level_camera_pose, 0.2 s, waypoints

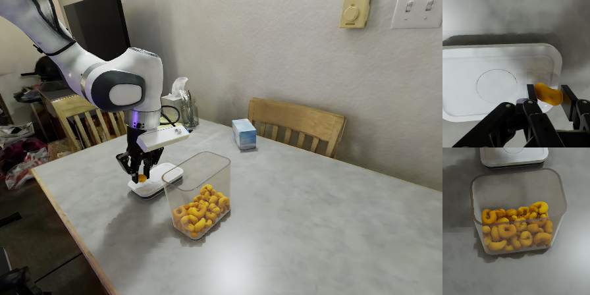R -257 383 575, -23 97 -1, -62 -15 -77, 33. Camera 451, -3 46 89, 100 6 0
R436596394477597499438485423033

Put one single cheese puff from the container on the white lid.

R436598396477597501439486422033
